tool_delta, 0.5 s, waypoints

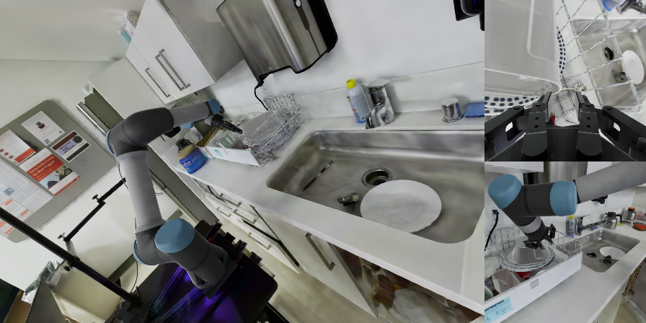R -287 414 1193, 58 77 -27, 23 -48 -85, 29. Camera 751, -27 43 86, 84 54 0

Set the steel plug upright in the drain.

R501587466499497499501
